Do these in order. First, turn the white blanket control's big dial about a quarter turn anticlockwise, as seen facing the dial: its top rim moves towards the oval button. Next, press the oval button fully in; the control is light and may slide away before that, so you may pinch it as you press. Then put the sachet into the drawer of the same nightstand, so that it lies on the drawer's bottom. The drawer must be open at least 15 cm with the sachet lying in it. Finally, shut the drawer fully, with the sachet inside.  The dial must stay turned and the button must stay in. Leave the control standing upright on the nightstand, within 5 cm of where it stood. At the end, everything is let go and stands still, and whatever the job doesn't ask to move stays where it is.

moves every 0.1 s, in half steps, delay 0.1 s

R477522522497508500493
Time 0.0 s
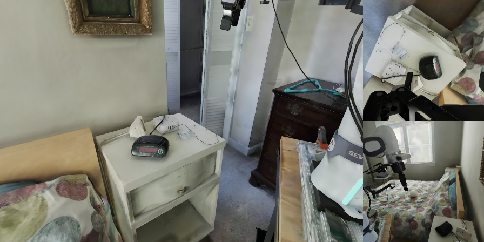C526 R527505376487598514462508408089e645441319

R455544546496516501493
R427572574493526501483
R409594596490534498490
R396606609489538497481
R388608614487540496490
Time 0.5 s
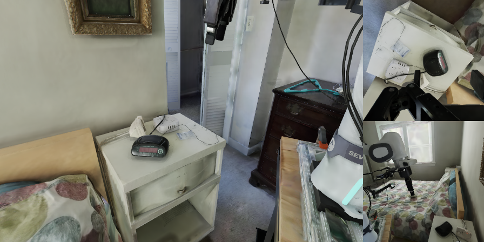C526 R519513384486598514452505412070e634435322

R381604615486540497481
R376602617486540497490
R376602617486540500481
R375602615486540500490
R375602615486542500481
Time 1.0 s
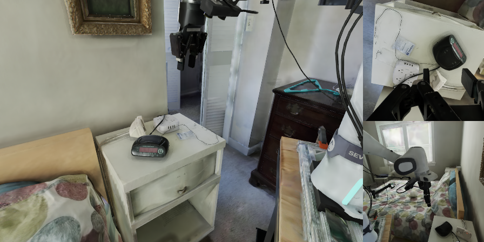C526 R501533403490599510433501426045e603426339

R375602615486542500490
R374604617487542501481
R372604618487540501490
R372608618487540501481
R374608617489542503490
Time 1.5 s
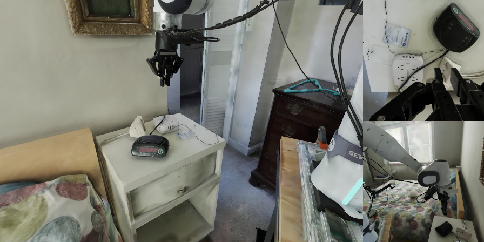C526 R483551422492600505418496444019e575433358

R375614615489542503483
R379620611489542503491
R388620603490536501493
R399620594490530501500
R420600575492522500500
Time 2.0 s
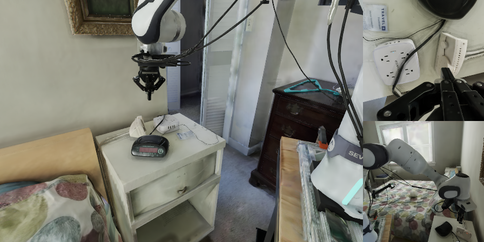C526 R464571439491600502407492464000e554450374

R435580557492518500500
R456546537494512500500
R470518524496510499500
R481500512497506500500
R489492508497506500500
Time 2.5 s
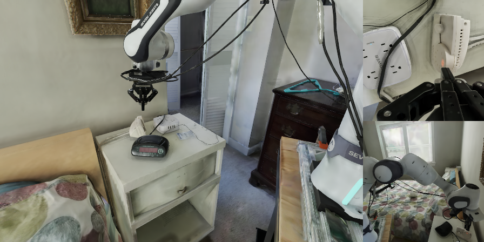C526 R456585447491600501405491471000e545465382

R493492504
R494494503496504499500
R497498503
R497500503
R499504501
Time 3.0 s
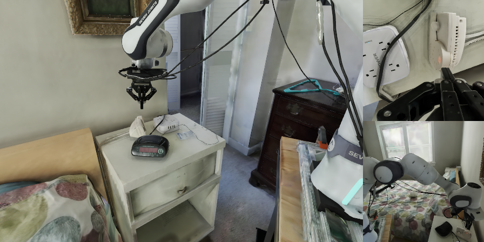C526 R455583448491600499404491473000e545466382

R499504501
hold
hold
hold
hold
